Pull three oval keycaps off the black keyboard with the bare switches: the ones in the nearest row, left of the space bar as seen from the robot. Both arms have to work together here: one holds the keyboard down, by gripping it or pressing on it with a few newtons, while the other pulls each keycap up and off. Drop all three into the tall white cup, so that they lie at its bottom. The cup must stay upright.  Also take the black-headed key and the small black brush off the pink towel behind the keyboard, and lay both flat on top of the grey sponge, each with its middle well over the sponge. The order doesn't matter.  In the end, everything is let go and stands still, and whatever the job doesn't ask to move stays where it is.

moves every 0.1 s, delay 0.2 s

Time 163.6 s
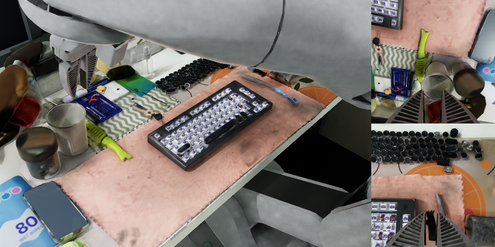C542 R549664494484598515570501571018e639547479 L443632428477595521443504418029e484521336

R508496512502502501500
R510498512501503501500
R512498512501503501500
R512498513502502500500
R512498513502502500500
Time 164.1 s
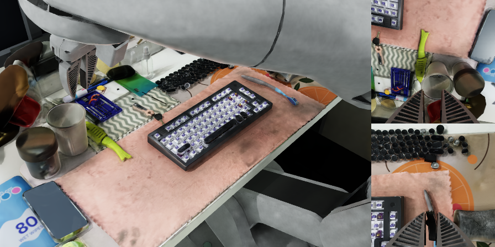C542 R556664497485598516573501568018e644546479 L443632428477595521443504418029e484521336

R513498513502503500500
R514498512502503500500
R513498512e509495498
R512499513502502500500e508495498
R509497514502502501500
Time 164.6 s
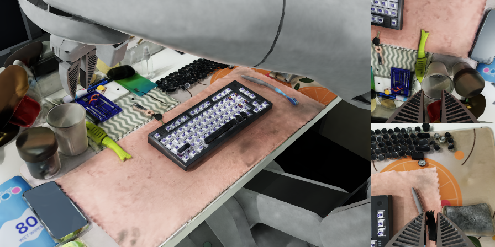C542 R563664500486598517577500564018e649546478 L443632428477595521443504418029e484521336

R511499513501503501500
R512499512
R513499511501502500500
R513500511502503500500
R513500511
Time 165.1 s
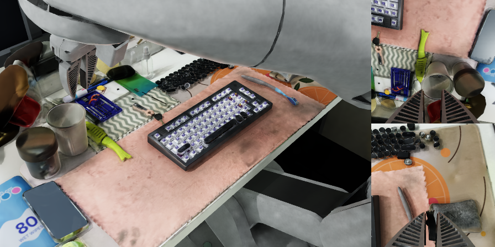C542 R569664504486597517579501561018e654546477 L443632428477595521443504418029e484521336

R511499512502502500500
R507499510
R507501509
R508503509e502497499
R508504508e502497499
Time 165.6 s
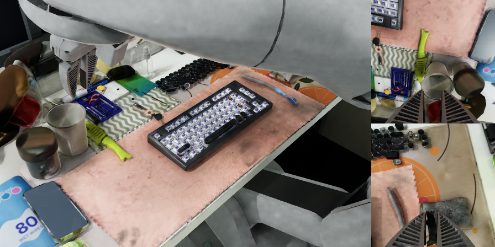C542 R573665507486597518582501558018e658546476 L443632428477595521443504418029e484521336

R504500510
R504501509
R505502508
R505502508
R504502507
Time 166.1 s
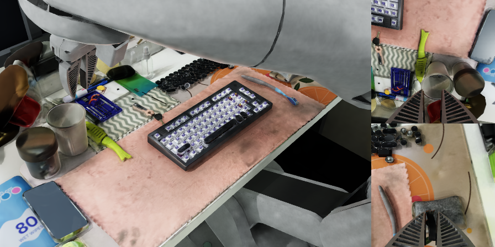C542 R577667508487597518582500558018e660546475 L443632428477595521443504418029e484521336

R505502506
R505502506
R505502506
R505502506
R504502505
